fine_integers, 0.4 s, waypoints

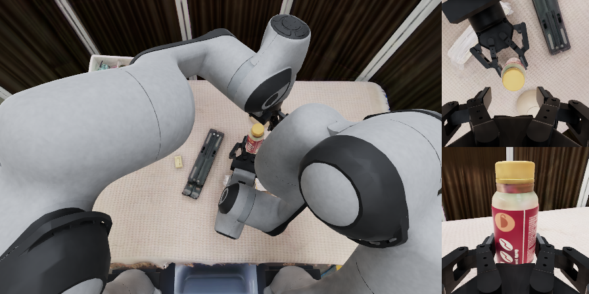R 469 -153 80, 93 -33 -16, -33 -94 0, 48. L 480 -158 221, -1 0 -100, 70 72 0, 62. Camera 144 -36 845, 37 0 -93, -2 -100 -1
46858,-15306,7970,22061,-3778,18747,4763,47979,-15827,22059,-11829,-29035,38,6183

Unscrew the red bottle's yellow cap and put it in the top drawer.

46860,-15306,7992,22053,-3779,18751,827,47520,-15504,17241,-11846,-29080,23,6200
